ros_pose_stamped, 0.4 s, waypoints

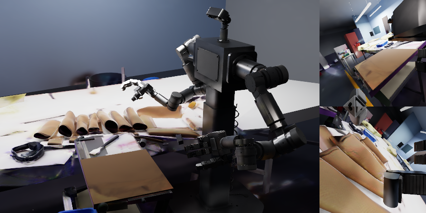R 385 -465 116, 90 11 -43, -13 99 -2, 124, tips -60 -29 152, -103 -169 146, -79 -190 142, -6 -90 64. L 363 438 124, 94 2 -35, 1 -100 -2, 129, tips -62 47 147, -95 192 126, -74 219 119, -11 105 32. Camera 946 1615 822, -32 -88 -34, -94 34 0
right_pose: {position: {x: 0.3848, y: -0.4649, z: 0.1163}, orientation: {x: -0.061, y: 0.843, z: 0.028, w: 0.534}}
right_gripper: {position: 0.1236}
right_thumb: {thumb_x: -0.0605, thumb_y: -0.0287, thumb_z: 0.1518}
right_index: {index_x: -0.1025, index_y: -0.1691, index_z: 0.1461}
right_middle: {middle_x: -0.0785, middle_y: -0.1901, middle_z: 0.1421}
right_ring: {ring_x: -0.0058, ring_y: -0.0903, ring_z: 0.0641}
left_pose: {position: {x: 0.3630, y: 0.4376, z: 0.1238}, orientation: {x: -0.822, y: 0.002, z: -0.569, w: 0.011}}
left_gripper: {position: 0.1290}
left_thumb: {thumb_x: -0.0617, thumb_y: 0.0469, thumb_z: 0.1468}
left_index: {index_x: -0.0947, index_y: 0.1918, index_z: 0.1260}
left_middle: {middle_x: -0.0736, middle_y: 0.2187, middle_z: 0.1192}
left_ring: {ring_x: -0.0112, ring_y: 0.1051, ring_z: 0.0324}

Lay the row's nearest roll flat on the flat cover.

right_pose: {position: {x: 0.3951, y: -0.4815, z: 0.0996}, orientation: {x: -0.262, y: 0.860, z: -0.024, w: 0.437}}
right_gripper: {position: 0.1233}
right_thumb: {thumb_x: -0.0605, thumb_y: -0.0284, thumb_z: 0.1519}
right_index: {index_x: -0.1028, index_y: -0.1695, index_z: 0.1460}
right_middle: {middle_x: -0.0786, middle_y: -0.1902, middle_z: 0.1421}
right_ring: {ring_x: -0.0058, ring_y: -0.0903, ring_z: 0.0639}
left_pose: {position: {x: 0.3630, y: 0.4374, z: 0.1237}, orientation: {x: -0.822, y: 0.002, z: -0.569, w: 0.010}}
